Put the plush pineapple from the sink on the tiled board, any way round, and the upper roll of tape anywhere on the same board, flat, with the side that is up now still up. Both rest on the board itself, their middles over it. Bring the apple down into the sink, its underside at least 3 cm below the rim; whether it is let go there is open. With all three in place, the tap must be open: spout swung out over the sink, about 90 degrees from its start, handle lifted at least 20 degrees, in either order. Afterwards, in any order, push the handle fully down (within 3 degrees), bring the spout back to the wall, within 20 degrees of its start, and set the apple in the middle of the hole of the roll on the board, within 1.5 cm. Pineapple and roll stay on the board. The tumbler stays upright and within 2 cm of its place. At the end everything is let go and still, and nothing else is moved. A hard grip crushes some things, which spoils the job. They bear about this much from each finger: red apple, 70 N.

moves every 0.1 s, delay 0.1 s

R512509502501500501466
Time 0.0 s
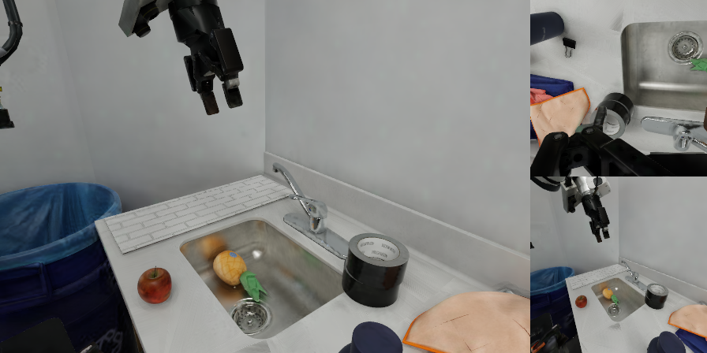C522 R489524373525596486448526581088e408447281

R524518504501500503466
R523517504501500502469
R531522505502500503480
R536523507502499503490
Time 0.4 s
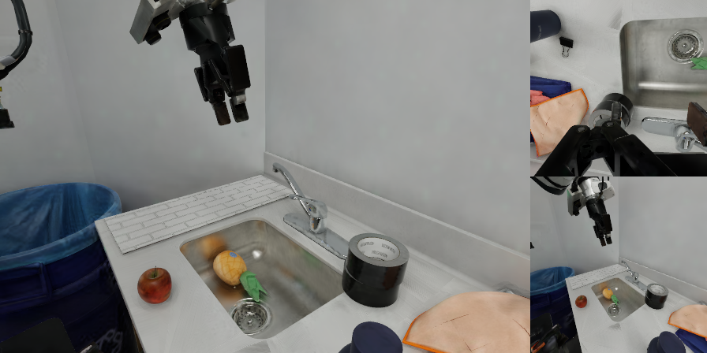C522 R493528373523596486448524582059e410447283

R541525508502499504500
R533518507502499503500
R535519509502499504500
R536519510502499504500
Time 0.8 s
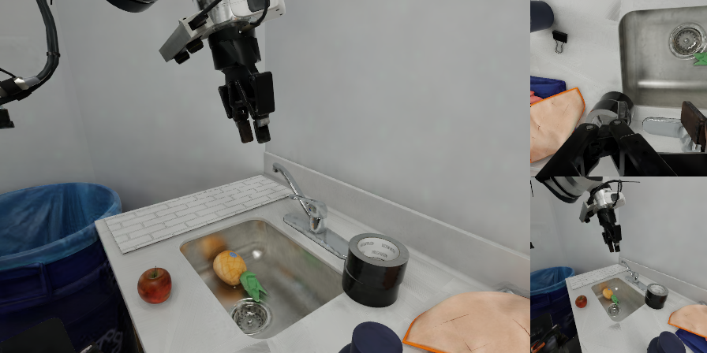C522 R502536374520597488448521583054e417447288

R540522511503499504500
R533517510502499503500
R535519511502499504500
R536520512503499504500
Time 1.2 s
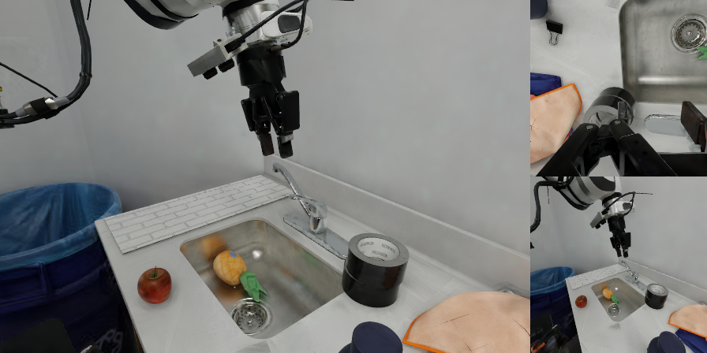C522 R511543375517598489447518583054e425448293

R540523513503499505500
R533518510503500504500
R535520511503500505500
R536521512504500505500
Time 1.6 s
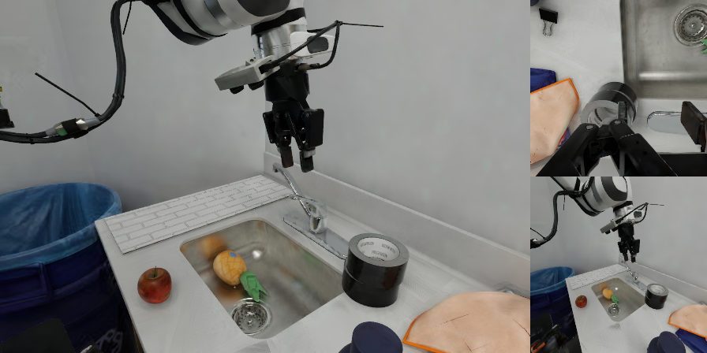C522 R521549377514599490447516583054e433450298

R540523513504499505500
R533518511503499504500
R535521512503499504500
R536523513504499505500
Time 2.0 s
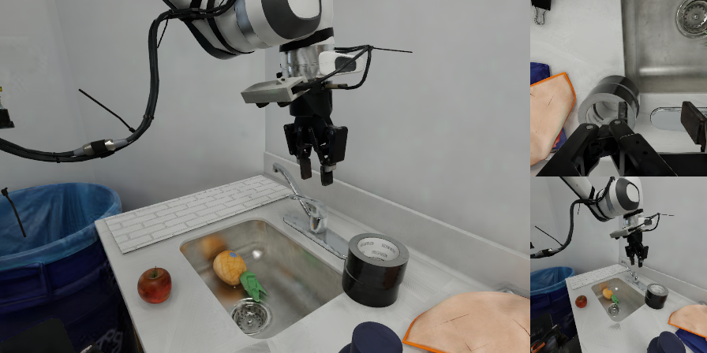C522 R530556378510599492447512584054e441454303

R540526514504500505500
R533520511504500504500
R534523511504500504500
R534524512504499504500
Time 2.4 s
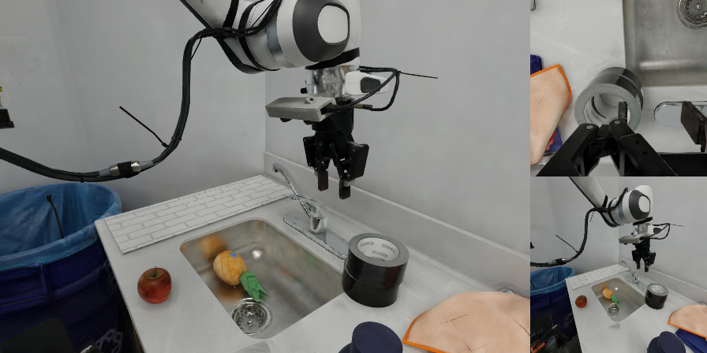C522 R538563380507600494447509584054e450459307

R535525512504499504500
R532522511503499504500
R528521510503499503500
R524518510503499503500
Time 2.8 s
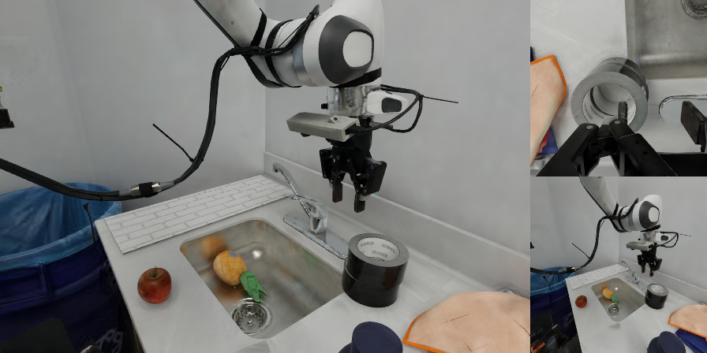C522 R545570382504600496446506584054e456463310

R520514509503500503500
R518511508503500502500
R515508506503500502500
R513507506502499502500
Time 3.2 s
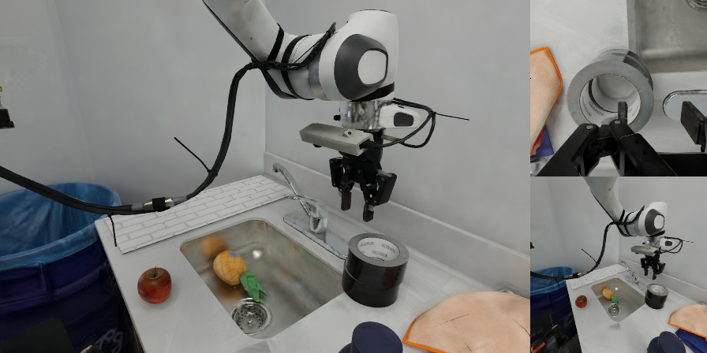C522 R550576383502600497447503584054e462469312

R512506505502499502500
R511506505502499502500
R511506504502499502500
R509504503
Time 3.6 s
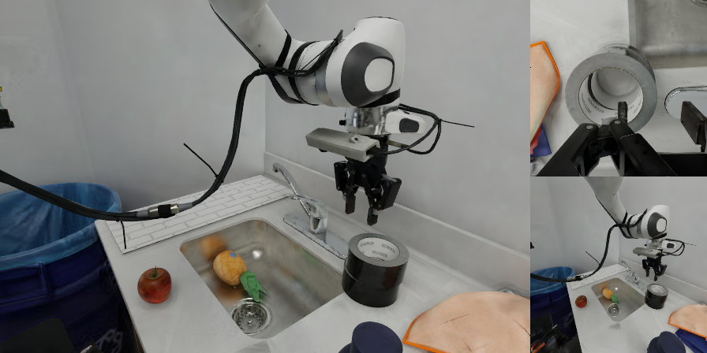C522 R553578384501600498446502584054e464471313

R507502503
R505500503
R504499503
R503499502
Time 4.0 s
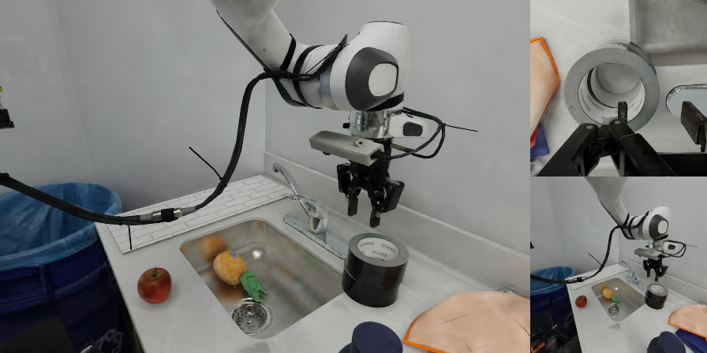C522 R554579385500600499446501584054e466472314

hold
hold
hold
hold
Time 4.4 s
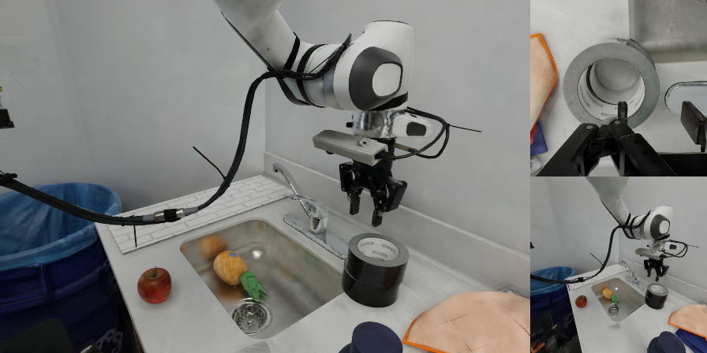C522 R555579385500600499446500584054e466473314

hold
hold
R498511501
R496522502
R496531503
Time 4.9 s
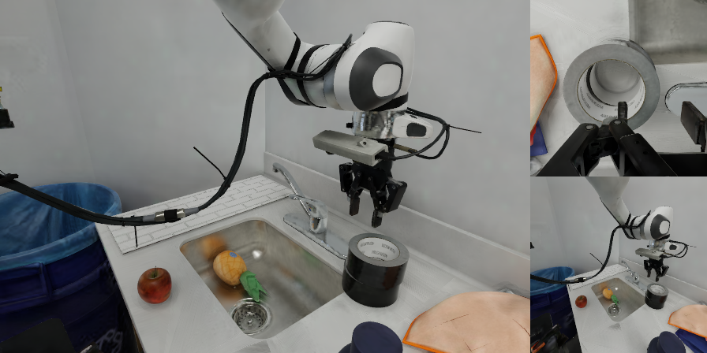C522 R555580385499600499446500584054e467474314

R497535504
R498533504
R499523503
R499518503
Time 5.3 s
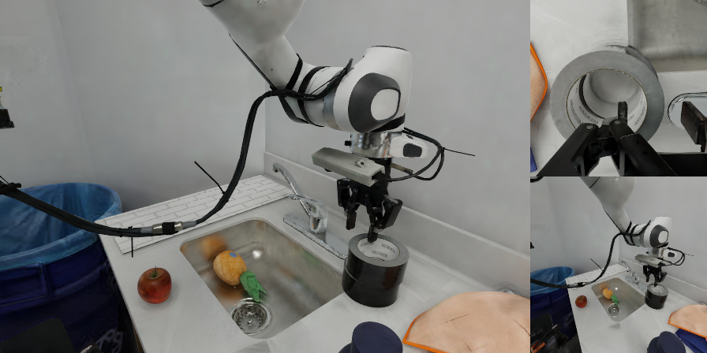C522 R554589385497600499446500584054e469477316

R499514502
R499512502
R499512502
R499512501
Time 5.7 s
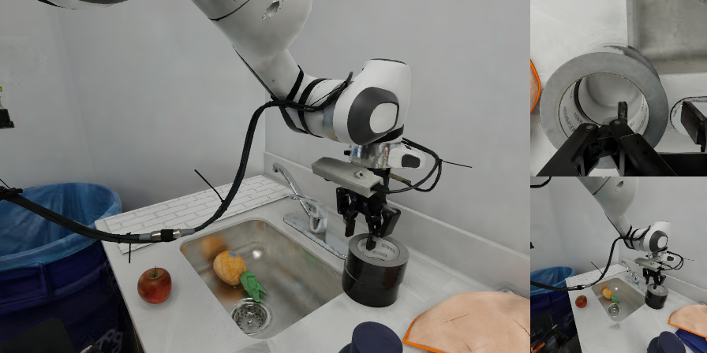C522 R554593385497600499446499584054e471479316

R499512501
R499512501
R499511500
R499507500500501497500
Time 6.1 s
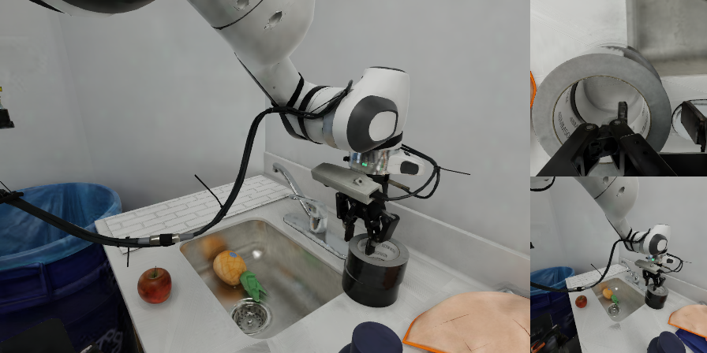C522 R554596386497600499446499584054e471480317

R499505500500501497500
R499502500500501497500
R500501500500501497500
R500501500500501497500
R500501500500501497500
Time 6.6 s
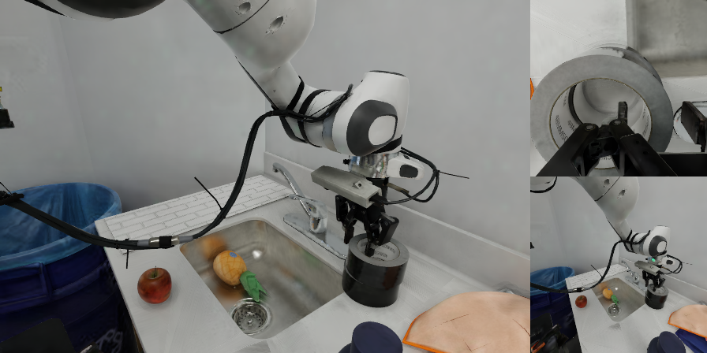C522 R554597386497600499446499584054e472481317

R499501499
R498501498
R498500497
R499498497
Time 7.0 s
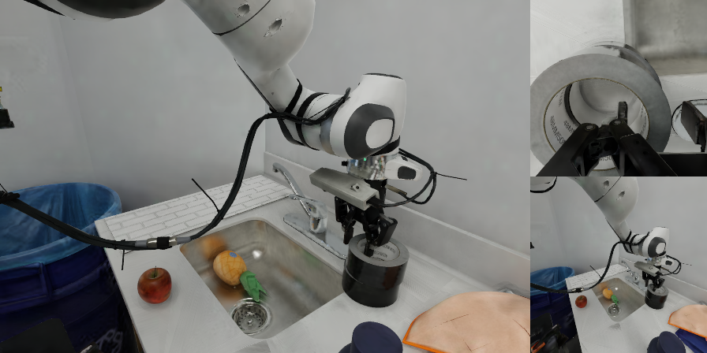C522 R554598386498600500446499584054e472480317

R500496496
R500496497
R500496498
R499498498
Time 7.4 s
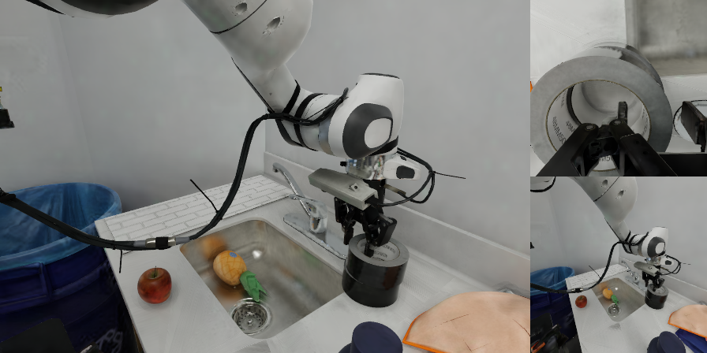C522 R554598386499600500446500584054e471480317

hold
hold
hold
hold
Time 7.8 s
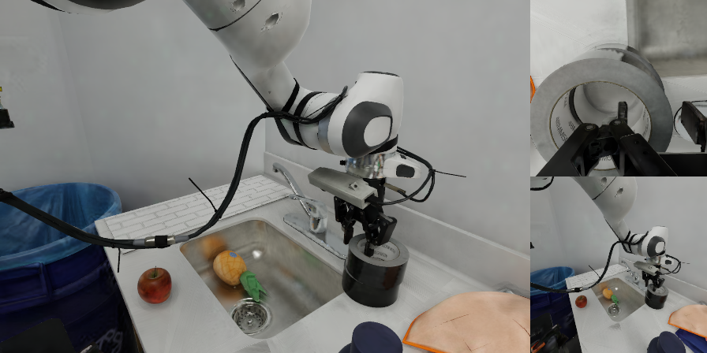C522 R554597385499600499446500584054e471479317

hold
hold
R501500501500500500460
R501500501500500500460
R501500501500500500460
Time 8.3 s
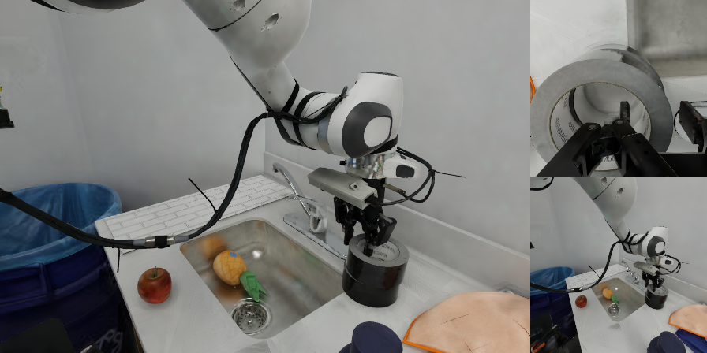C522 R554598385499600499446500584045e471479317

R501500501500500500460
R501500501500500500470
R501500501500500500480
R501500501500500500481
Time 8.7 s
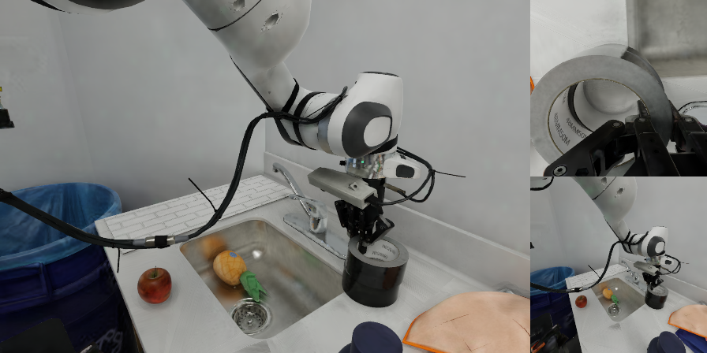C522 R554598385499600499446500584019e471479317

R501500501500500500481
R500484501500500500481
R499469502
R497446503
R495427503
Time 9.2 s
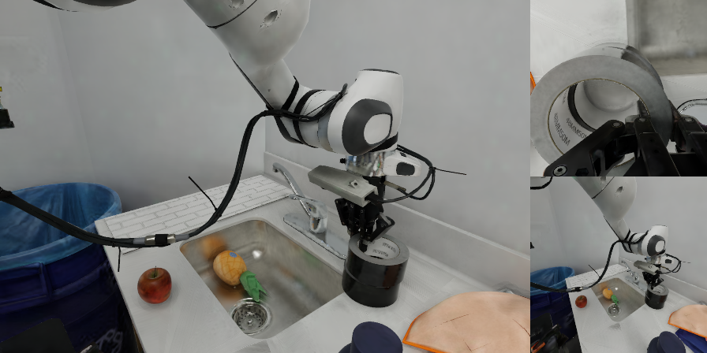C522 R554595386500600499446500584019e470478317

R487416506
R480414509500502501490
R469431514501504501490
R462450519501505502490
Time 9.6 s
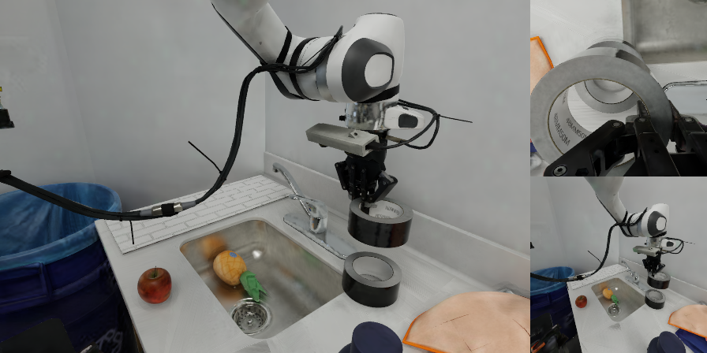C522 R552573387501600498447502585019e464471314

R457466521501506502490
R465482515501505503490
R463491514501506503490
R460494514501507503490
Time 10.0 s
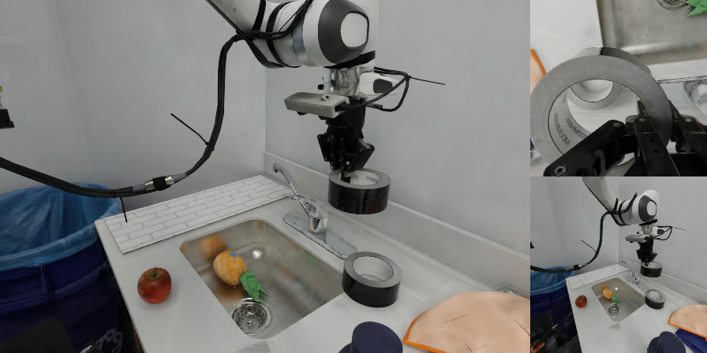C522 R543563393502600498451502587019e457466314

R454495517502508503490
R461494515502506502490
R459493516502506502490
R458493518503507501490
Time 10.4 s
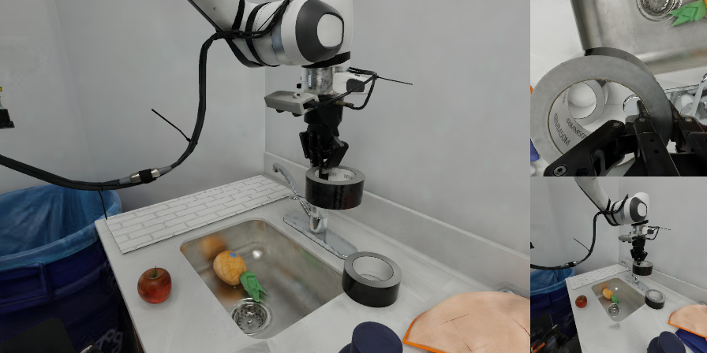C522 R533563398500600497457503590019e454464314

R455494520503508501490
R463495516503506501490
R462496517503506501490
R461496518503507501490
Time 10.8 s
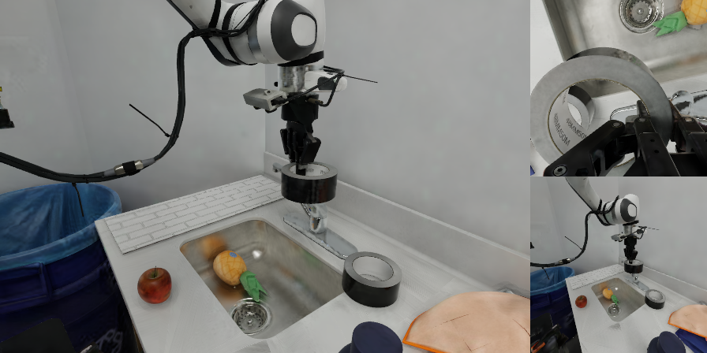C522 R522562404500600497463503593019e449462315

R457497521503508501490
R464497517503506501490
R462497518503507501490
R461498518503507501490
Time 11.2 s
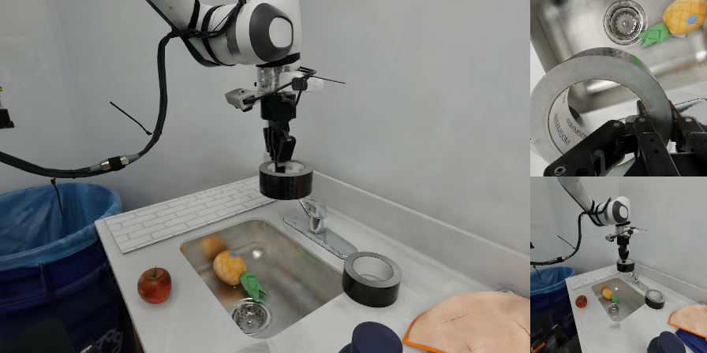C522 R511563409500600497469503595019e446461316

R458500521503508501490
R465499517503506501490
R464500517503507501490
R463501518503507501490
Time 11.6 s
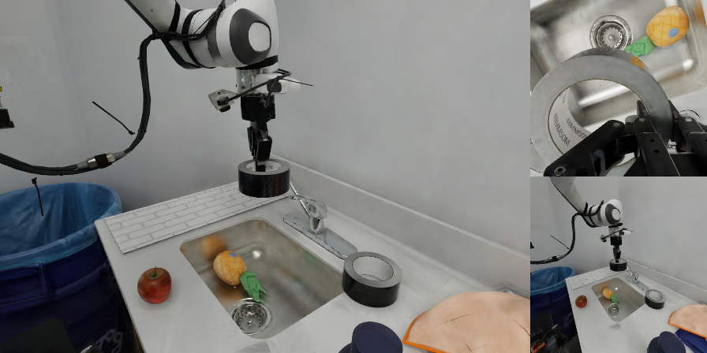C522 R501564415500600497476503597019e443460317

R459503520502508501490
R466502516502506501490
R465503517502507501490
R465505519502507500490
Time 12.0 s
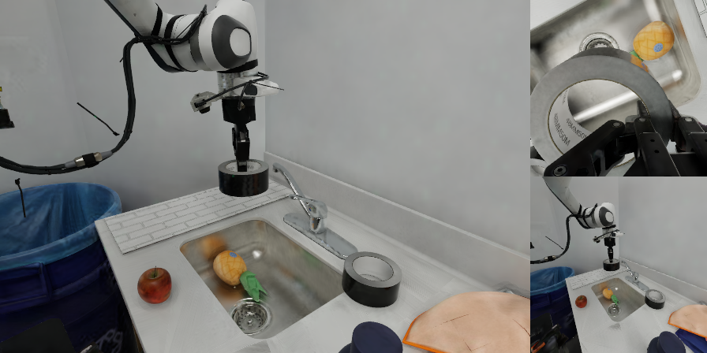C522 R490566420499600498482502598019e441460319

R462508521502508500490
R469507518502506500490
R468510519502506500490
R469512521502507500490
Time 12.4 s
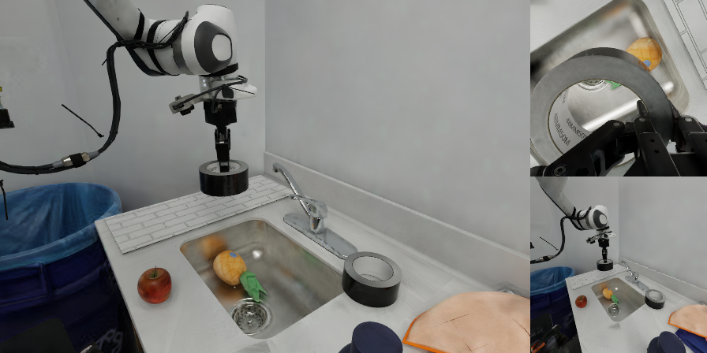C522 R479568424499600498490502599019e438460320

R465515523502508500490
R472513520501506500490
R470514521501506501490
R470516522501506501490
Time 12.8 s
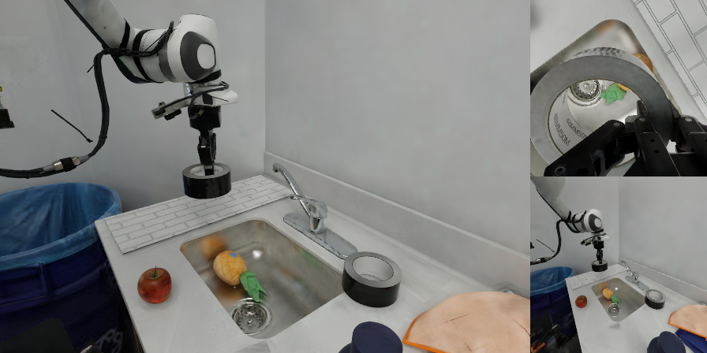C522 R469572429500600498497502600019e437461323

R467517525502507501490
R474514523502506500490
R472515524501506500490
R470515526501507501490
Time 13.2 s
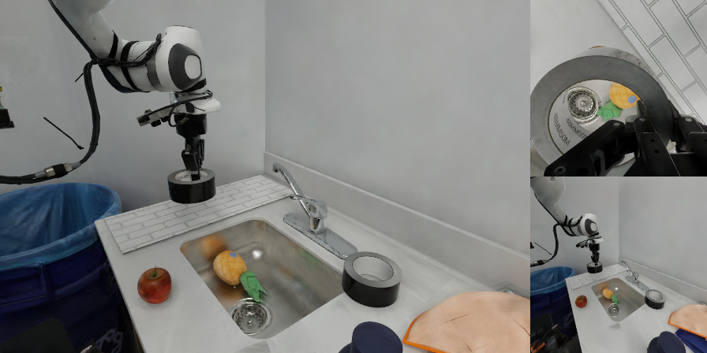C522 R460577433500600498503502600019e435463326

R466517529501508501490
R474514526502506501490
R472515527502506501490
R471517528502507501490
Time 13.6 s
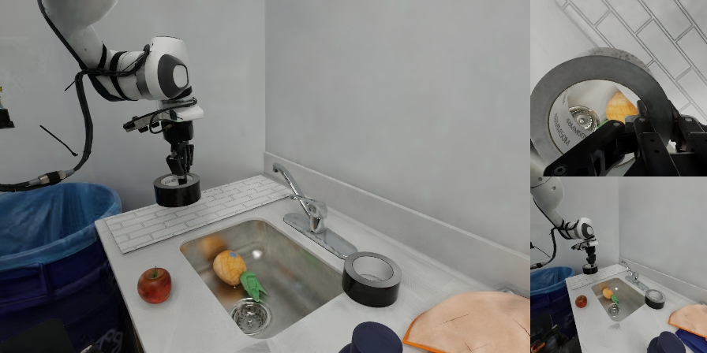C522 R450581438500600498510502600019e433466331

R468518530501508501490
R474515527501506501490
R474519527501505501490
R475524527501506501490
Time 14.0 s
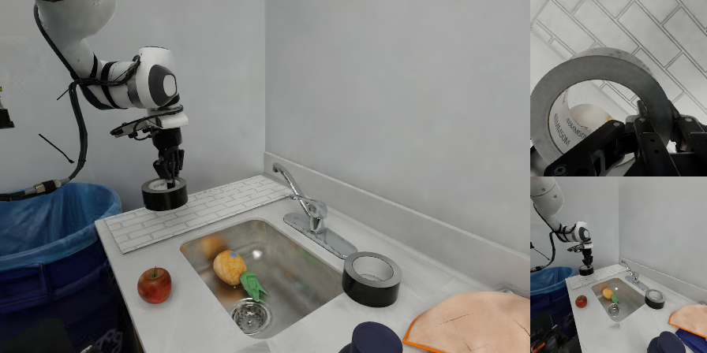C522 R441586443500600498516502599019e432469335

R475527526501506501490
R477533525501505500490
R482534523501504500490
R487532520502503500490
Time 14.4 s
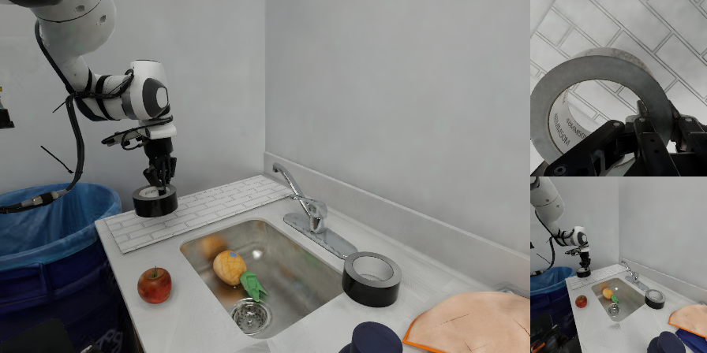C522 R433594447500600498521502598019e430474341

R493523517
R497519515
R499515513
R499514512
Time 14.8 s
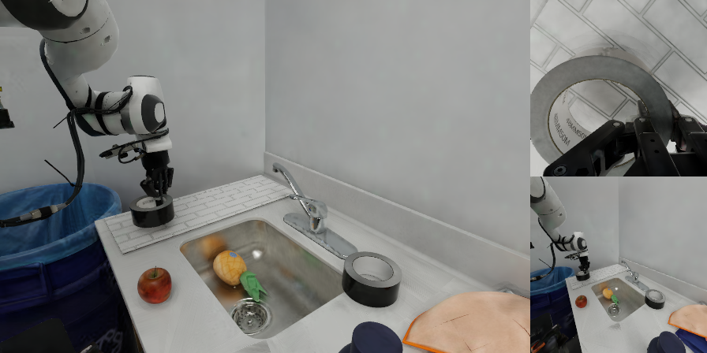C522 R430602449500600499523501597019e429479345

R498513511
R498512511
R498511511
R498510511
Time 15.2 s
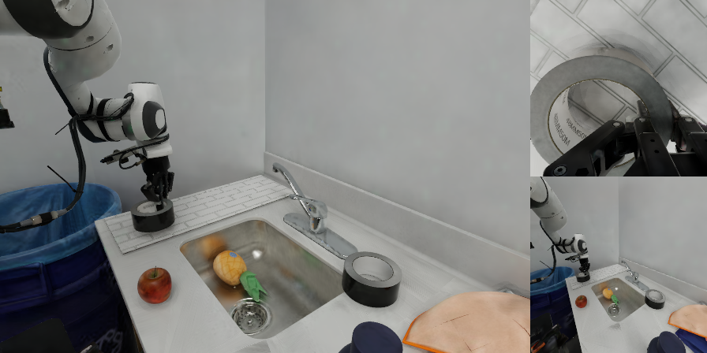C522 R429606449500600499523501597019e429481346

R499510510
R499509510
R500506510
R500504509
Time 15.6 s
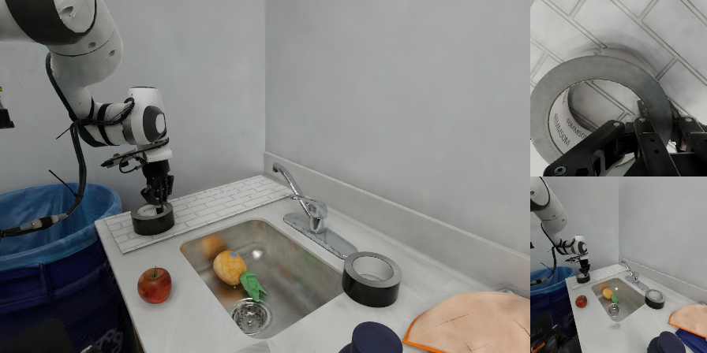C522 R429608450500600499523501597019e429482347

R500503509
R500503508
R500503508
R500503508
R500503507
R500503505
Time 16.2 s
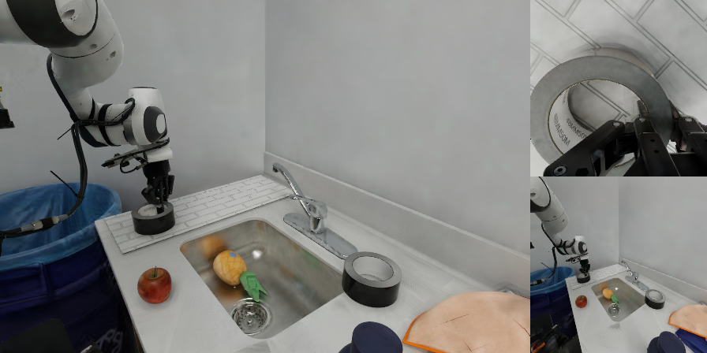C522 R429609451500600500523500597019e429483348

R499503503
R499503501
R499503499
R499503499
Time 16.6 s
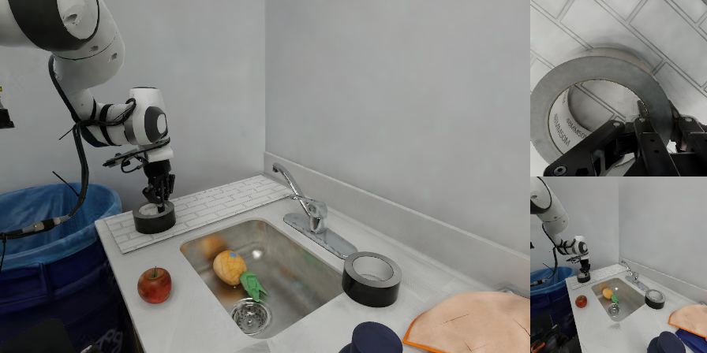C522 R429609452500600500523500597019e429484348

R499503499
R499503499
R499503499
R499503499
R499503499
R499502499
R499502499
R499502499499501501540
R499502499499501501540
R499502499499501501540
R500498500500500501540
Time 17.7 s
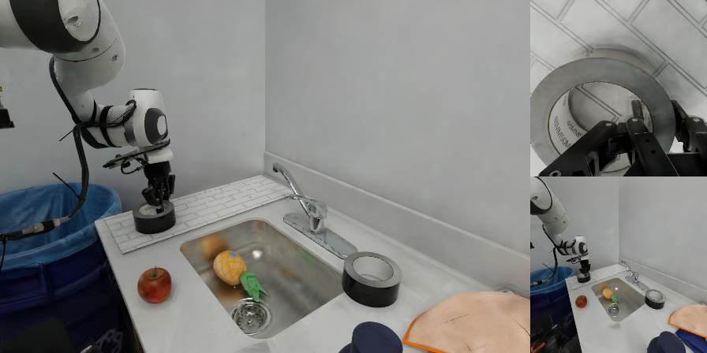C522 R429610452500600500524501597035e429485349

R501478501500500500539
R501461501501500500529
R508444494501501500519
R515433483500501501510
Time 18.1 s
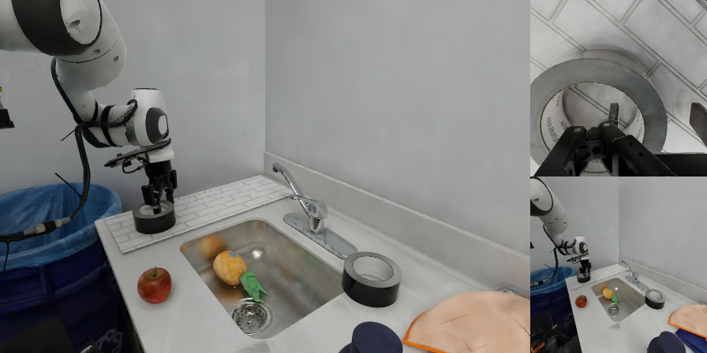C522 R429608454500600501524499597073e429484348

R526444471500503501500
R535461461500503502500
R540479453500503502500
R529491458
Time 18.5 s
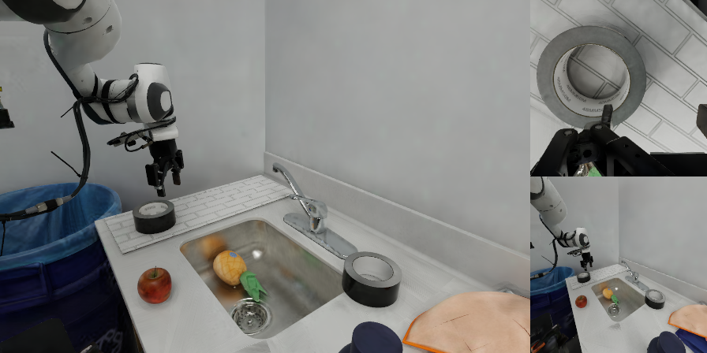C522 R437594452500600503529497596078e430477343

R527495460501501502500
R527495461503501502500
R531493459503502502500
R525491465503501502500
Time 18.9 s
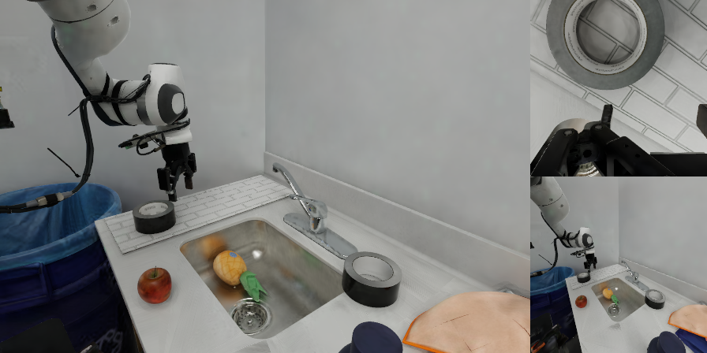C522 R447594445499600504533497595078e434473338

R527490464503501502500
R527490463503501501500
R531491460503502501500
R523492465
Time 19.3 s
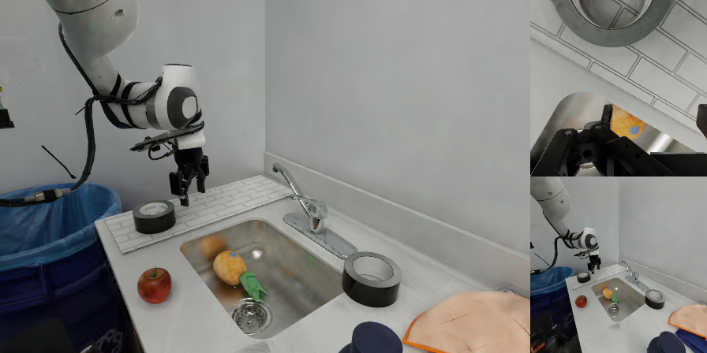C522 R457594438498600507536495593078e437469334

R525492464503501501500
R526491464503501501500
R531492461504502502500
R524491466503501501500
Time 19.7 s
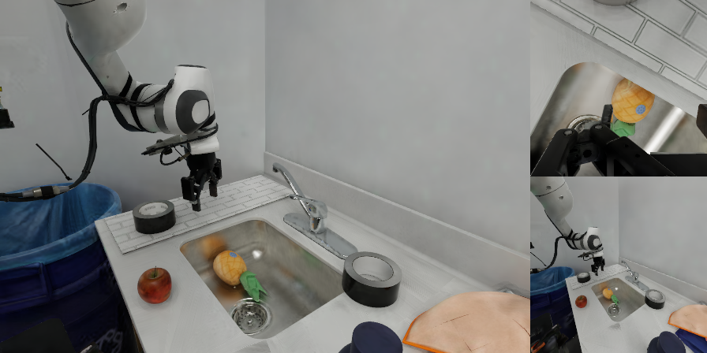C522 R466595432498600509540493591078e439467330

R525494465503501501500
R526496465503501501500
R529498463504502501500
R522497469503501501500
